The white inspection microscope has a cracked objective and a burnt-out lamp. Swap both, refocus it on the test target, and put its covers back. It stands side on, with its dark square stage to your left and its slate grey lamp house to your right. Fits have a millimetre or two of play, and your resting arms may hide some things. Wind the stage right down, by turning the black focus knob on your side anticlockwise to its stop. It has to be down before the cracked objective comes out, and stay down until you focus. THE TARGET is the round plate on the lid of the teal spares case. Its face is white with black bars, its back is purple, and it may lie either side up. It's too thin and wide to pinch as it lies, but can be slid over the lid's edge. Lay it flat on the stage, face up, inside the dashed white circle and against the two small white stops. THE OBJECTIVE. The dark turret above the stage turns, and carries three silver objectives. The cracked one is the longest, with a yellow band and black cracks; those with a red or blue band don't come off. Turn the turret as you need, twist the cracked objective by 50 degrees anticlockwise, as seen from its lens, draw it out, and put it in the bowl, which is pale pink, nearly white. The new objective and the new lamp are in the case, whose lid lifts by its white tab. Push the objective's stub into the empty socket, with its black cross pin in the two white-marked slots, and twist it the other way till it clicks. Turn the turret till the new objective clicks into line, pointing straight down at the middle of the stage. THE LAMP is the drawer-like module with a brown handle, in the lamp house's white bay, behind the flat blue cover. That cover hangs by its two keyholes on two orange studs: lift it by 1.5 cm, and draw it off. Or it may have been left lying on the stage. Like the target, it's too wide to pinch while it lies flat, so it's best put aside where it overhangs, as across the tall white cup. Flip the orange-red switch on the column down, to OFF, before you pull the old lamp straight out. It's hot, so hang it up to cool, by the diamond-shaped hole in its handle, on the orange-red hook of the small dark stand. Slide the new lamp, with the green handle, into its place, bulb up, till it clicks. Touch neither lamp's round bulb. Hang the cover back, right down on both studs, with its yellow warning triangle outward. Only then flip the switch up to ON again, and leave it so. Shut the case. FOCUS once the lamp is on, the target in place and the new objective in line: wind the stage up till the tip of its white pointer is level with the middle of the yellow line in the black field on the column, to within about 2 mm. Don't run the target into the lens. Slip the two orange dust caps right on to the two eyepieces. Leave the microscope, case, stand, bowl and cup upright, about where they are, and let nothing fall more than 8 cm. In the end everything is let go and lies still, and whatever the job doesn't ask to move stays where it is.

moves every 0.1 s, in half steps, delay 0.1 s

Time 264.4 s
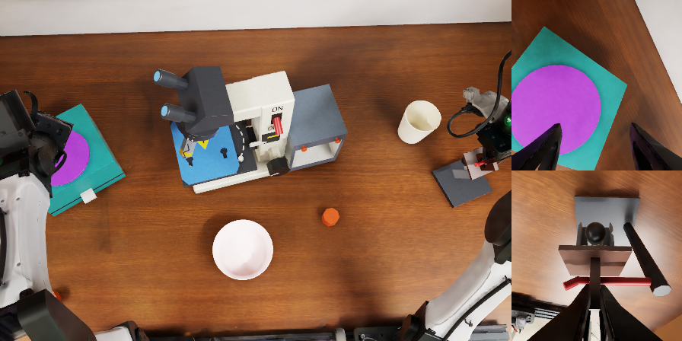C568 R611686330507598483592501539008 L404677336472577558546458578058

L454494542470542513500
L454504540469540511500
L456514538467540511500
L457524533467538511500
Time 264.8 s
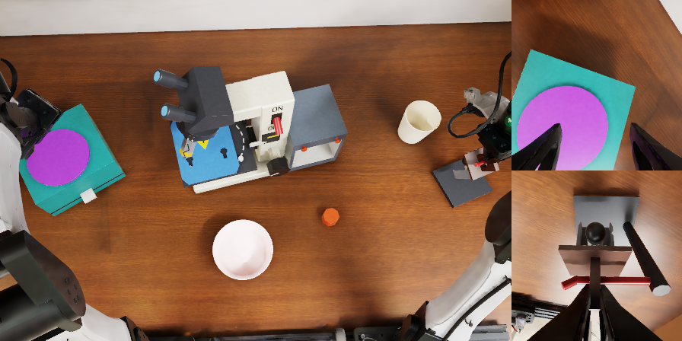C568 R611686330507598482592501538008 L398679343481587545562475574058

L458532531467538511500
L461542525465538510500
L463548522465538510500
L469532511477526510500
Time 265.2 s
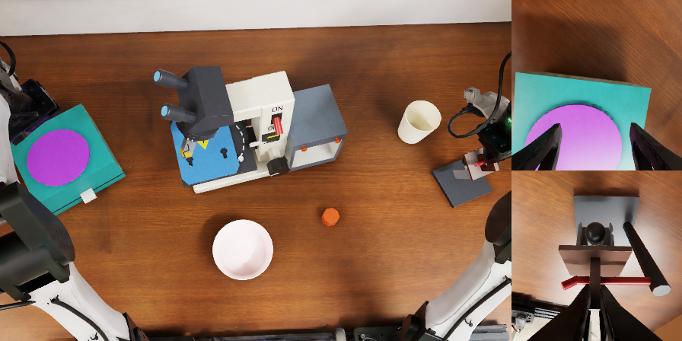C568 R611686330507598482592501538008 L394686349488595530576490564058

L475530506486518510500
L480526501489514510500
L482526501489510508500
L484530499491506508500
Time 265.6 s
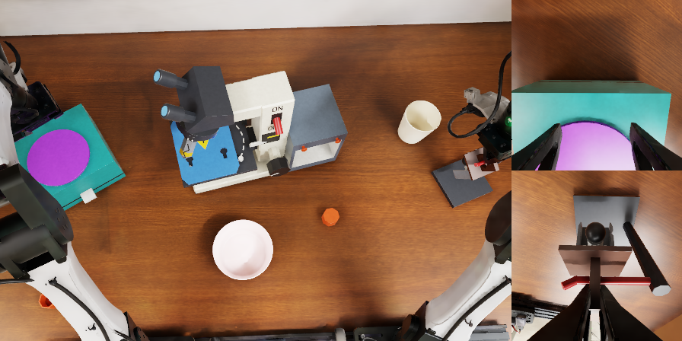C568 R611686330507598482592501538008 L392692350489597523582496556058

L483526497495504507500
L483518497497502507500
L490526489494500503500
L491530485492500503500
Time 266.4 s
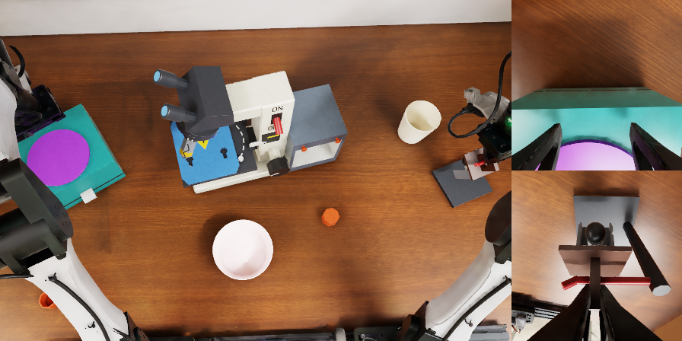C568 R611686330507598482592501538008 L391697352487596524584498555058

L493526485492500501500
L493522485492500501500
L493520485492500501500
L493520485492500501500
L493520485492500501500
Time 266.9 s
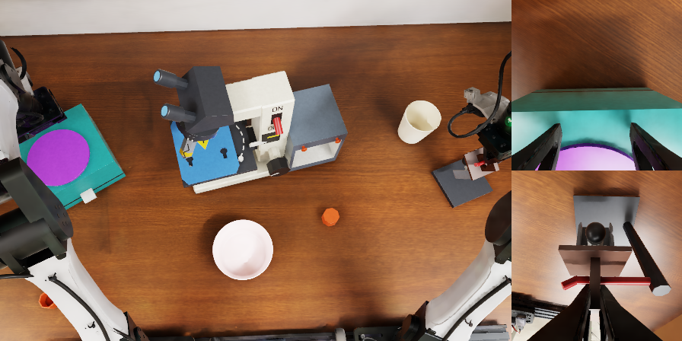C568 R611686330507598482592501538008 L391698352487596523584498554058

L496518488494500501500
L496514490
L496514490
L498514490
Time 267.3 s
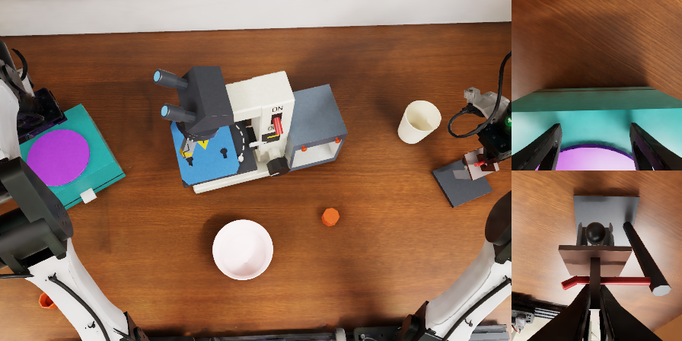C568 R611686330507598482592501538008 L391699351487597523584499554058

L498514490
L498514490
L498514490
L499514492
L499514492
L499514492
L498514490
R500500500500500500535 L499514492
R498500500500500500535 L499514492
R500502500500500502523 L498514490
R498502498 L498514490
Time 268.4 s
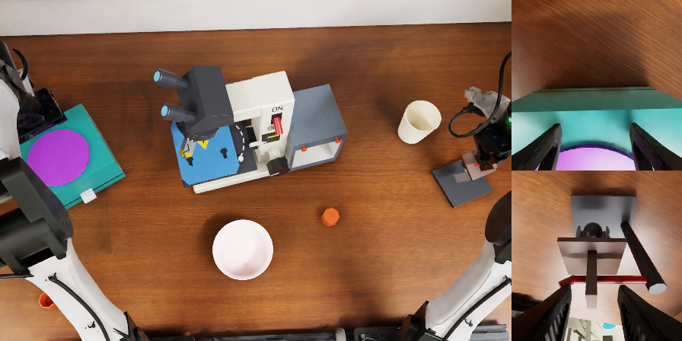C568 R612686330508598483592500539041 L391699351487597523584499554058

R496504499 L499514492
R498504498 L499514492
R498502498 L499514492
R494482503507500505500 L494510489
R493460507515500508500 L492506487496496499500
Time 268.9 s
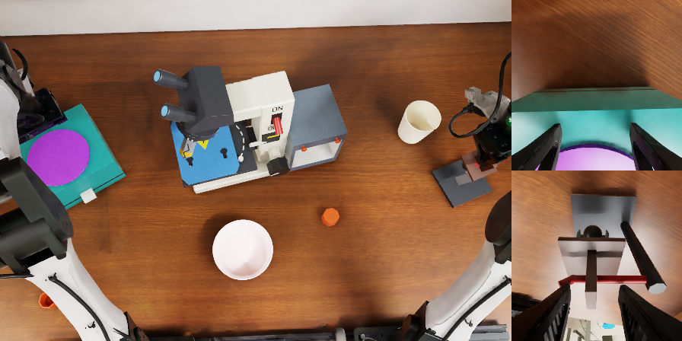C568 R612686330507598483592500539042 L391699351487597523584499554058

R484442513526496508500 L496506478491496497500
R474426514532494509500 L501506471489496496500
R447432511535486504500 L505506469487496494500
R424446506538478498500 L508506464485496492500
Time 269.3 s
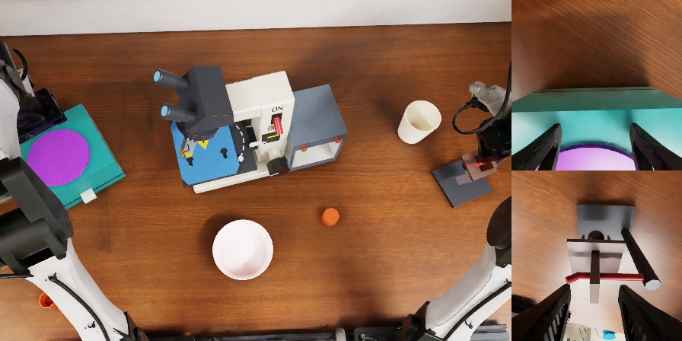C568 R610681332503600491592501540042 L391699351487597522584500554058

R420466497528478497500 L509506468487496492500
R409486489522474496500 L512504472488496490500
R411500488521474494500 L514504471488496490500
R414502482517476495500 L514504473490496489500
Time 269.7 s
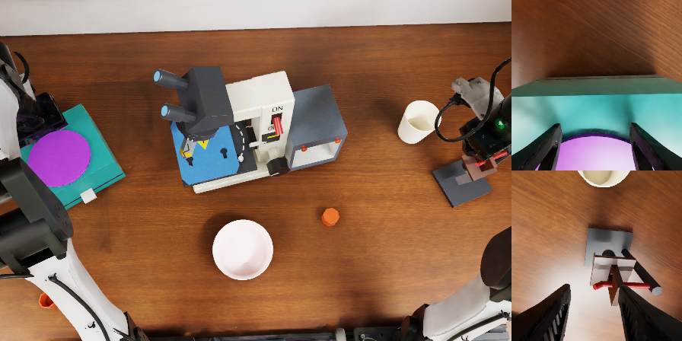C568 R599678333506599508586490550042 L392699347488598516585501553058

R414500482519476493500 L514504473490496489500
R416504481521476491500 L517504471488496488500
R421508478518478489500 L517504469488496488500
R423510478520478487500 L517504471490496487500
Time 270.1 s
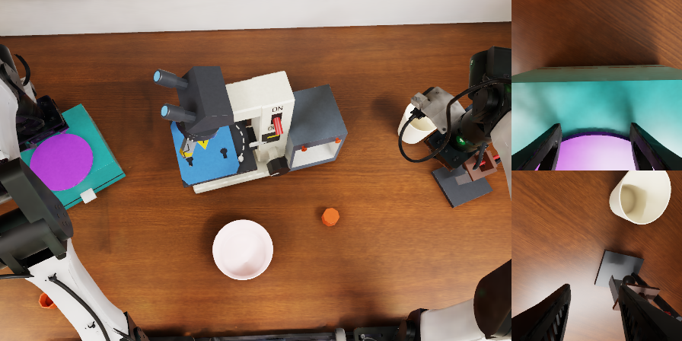C568 R584680332506598520577482562042 L393699345490599513584501554058

R425512478522480484500 L518504473488496488500
R433512476518484485500 L517504471488496488500
R436512478520484485500 L518504473490496489500
R436514482524484484500 L516504477490496489500
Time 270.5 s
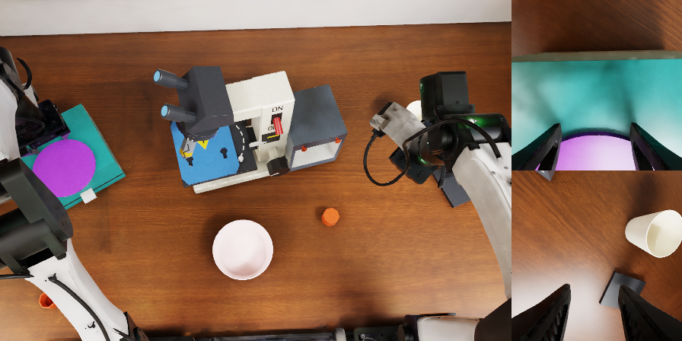C568 R570683330508595532565471570042 L395699342493599508584501554058

R442514481522486484500 L518504473490496487500
R440512481522486486500 L516504477490496489500
R439510484524486486500 L512504486495496493500
R444508483522488486500 L510504488495496493500
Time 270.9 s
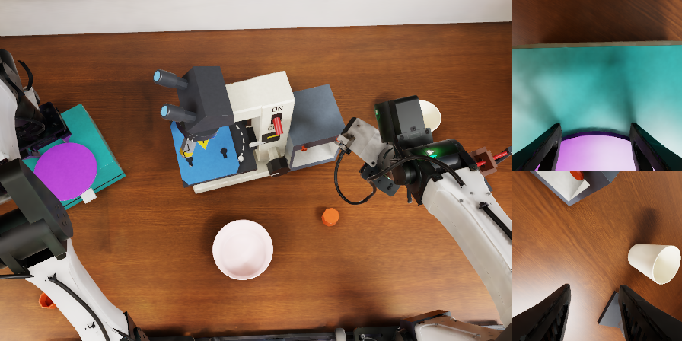C568 R557687329508590544553459574042 L396699340495600505584502554058

R445506485524488486500 L510504488495498493500
R441504487528488487500 L510504488495498493500
R445504487527488490500 L510504488495496493500
R445502485525488490500 L507504495499496494500
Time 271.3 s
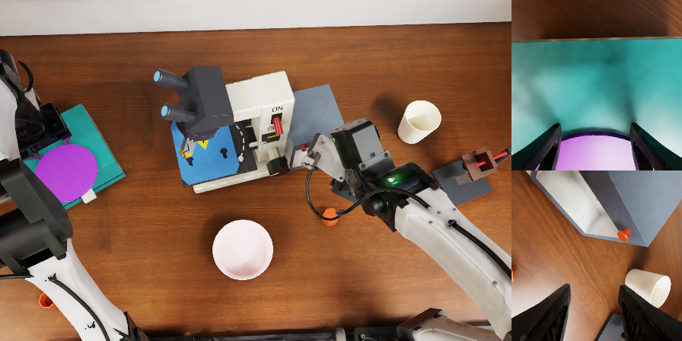C568 R544689328506583555540447575042 L397699339496600504584502554058

R441498485527488490500 L505504495499498494500
R441500485527488490500 L505504495
R443506483525486490500 L503504495
R443512483522486488500 L502504498
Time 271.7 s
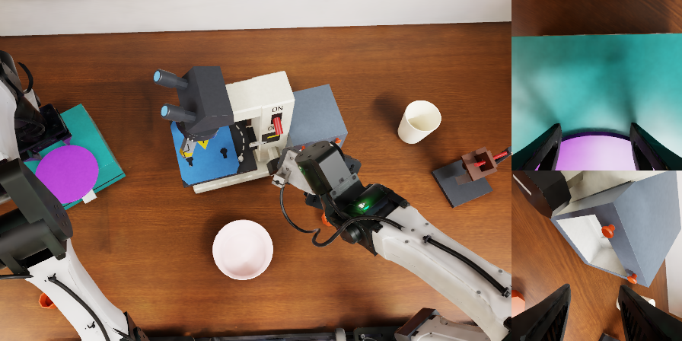C568 R531689327501574567530436571042 L397699339497600503584501554058

R442514481522486486500
R440514479522484486500
R440514477522484486500
R442512477522482486500
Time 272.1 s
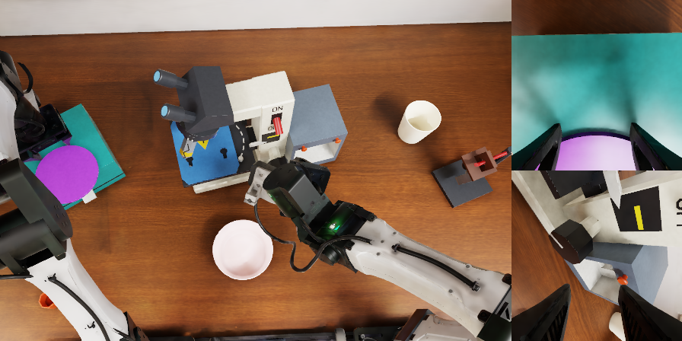C568 R517690325493566575520427566042 L397699339497600503584501554058

R441514475522482484500
R441516473522482484500
R441516473522482484500
R441518471523480482500
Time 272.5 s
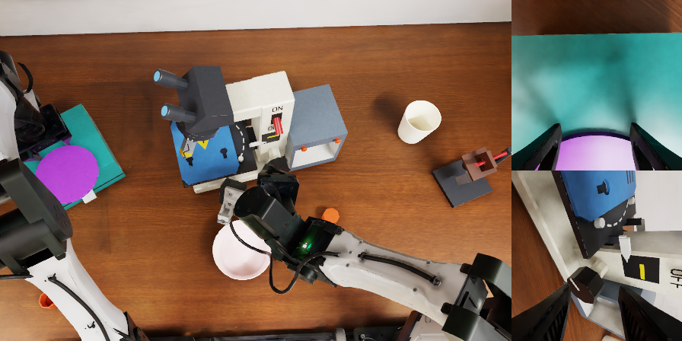C568 R503691322485557581510420559042 L397699339497600503584501554058

R445520471523480482500
R452522469519482481500
R474518476513488482500
R481514481514490486500
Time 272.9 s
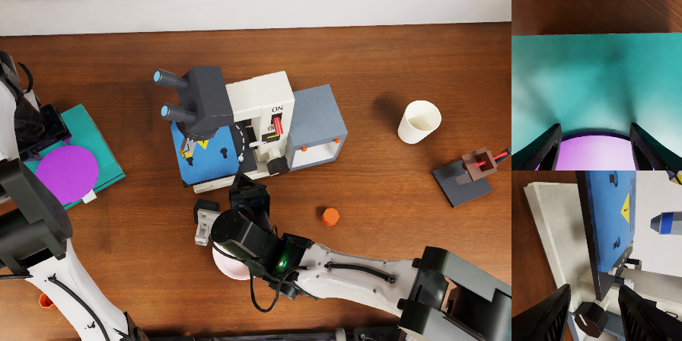C568 R491694318476550584498414551042 L397699339497600503584501554058

R479506485514492490500
R481510483513492490500
R485512482510494488500
R488508486509496492500
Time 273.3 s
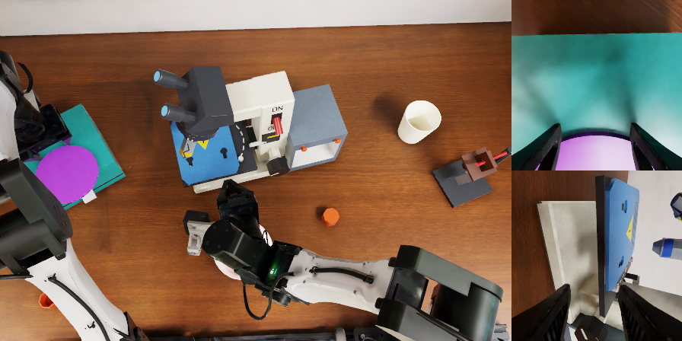C568 R486696316473546585492411546042 L397699339497600503584501554058

R490504487509496494500
R488500490510496496500
R490500489509496494500
R490504487507496495500
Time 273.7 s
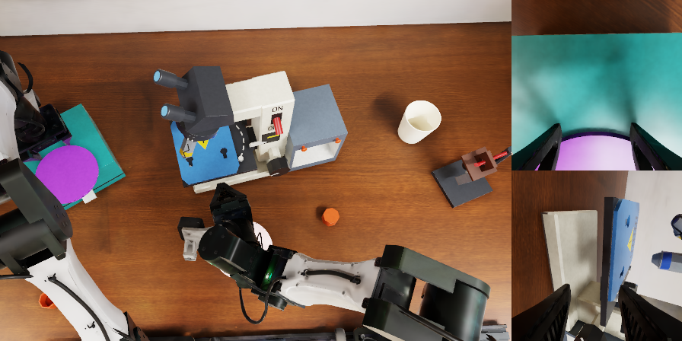C568 R483697315470544585488410542042 L397699339497600503584501554058

R494502489507498495500
R498500490
R501496494
R503494495
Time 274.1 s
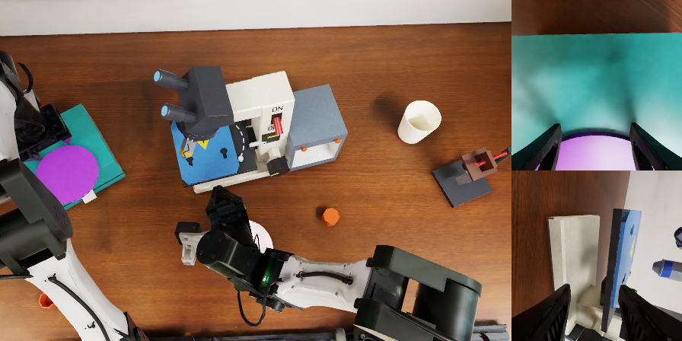C568 R482698314469543585485410540042 L397699339497600503584501554058

R501494496
R503496495
R504498497
hold
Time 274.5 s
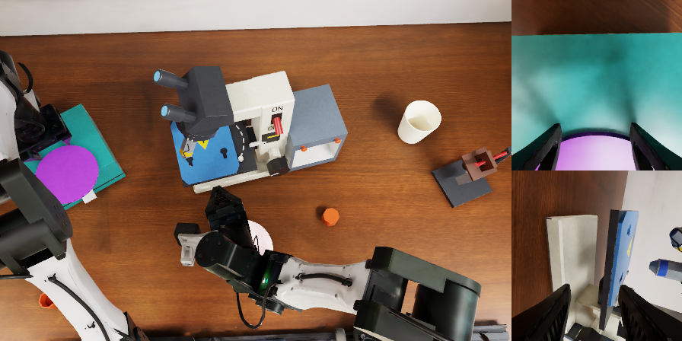C568 R482697314470542586485409539042 L397699339497600503584501554058

hold
hold
hold
hold
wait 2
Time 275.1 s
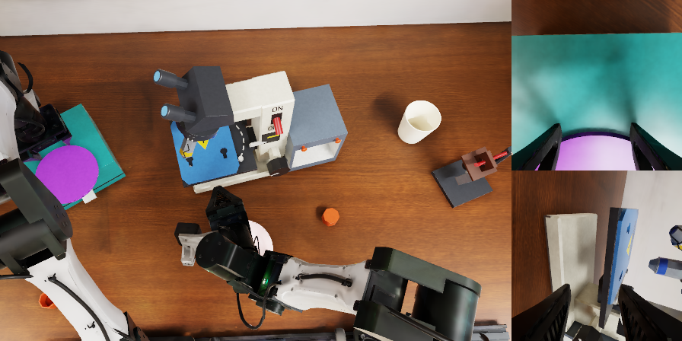C568 R482698314470541586485409539042 L397699339497600503584501554058

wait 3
R492500515
R489502530
R483504543498500502500
R477502555
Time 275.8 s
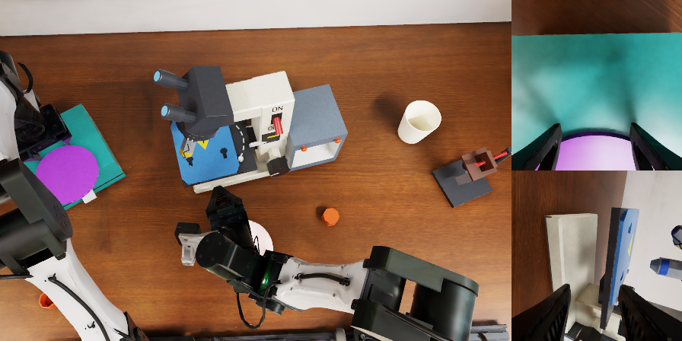C568 R482699315471542586485409539042 L397699339497600503584501554058

R469492560
R467490558501496506500
R470496552501494504500
R473502547498494502500
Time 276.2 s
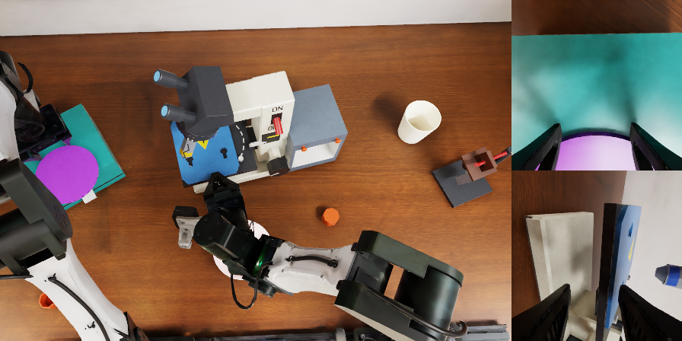C568 R480699322471541586487409539042 L397699339497600503584501554058

R477510534498494502500
R480512524
R482520515
R486526512
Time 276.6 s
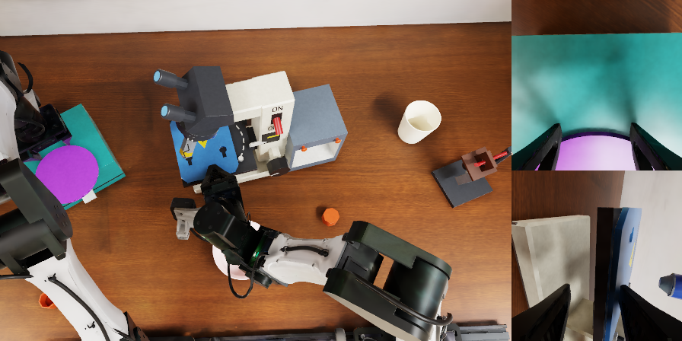C568 R478700326470540587488408538042 L397699339497600503584501554058

R490526512497496496500
R494526511497496494500
R496526503495496493500
R499524496495496493500
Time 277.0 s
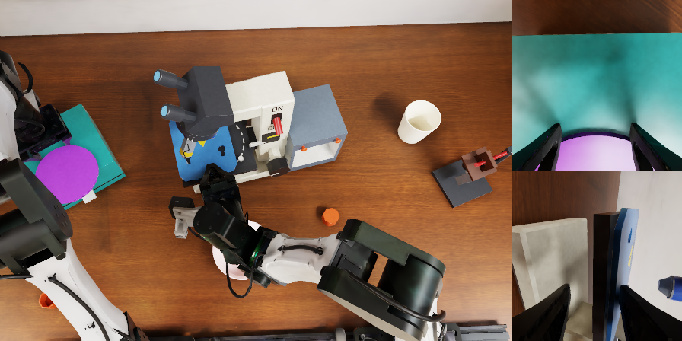C568 R478700327469538587490408537042 L397699339497600503584501554058

R501524492495496493500
R502526488495496493500
R505526483495496493500
R507526479495496493500
R508526474493496493500
R509526470493496493500
R511524468493496493500
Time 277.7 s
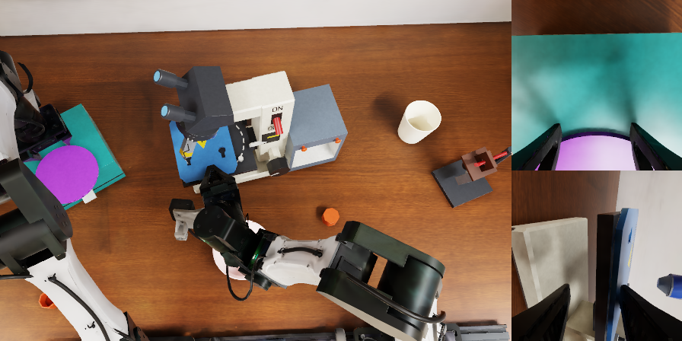C568 R478700325470537588490407536043 L397699339497600503584501554058

R511524468493496493500
R511524470493496493500
R510524472493496495500
R508524476493496495500
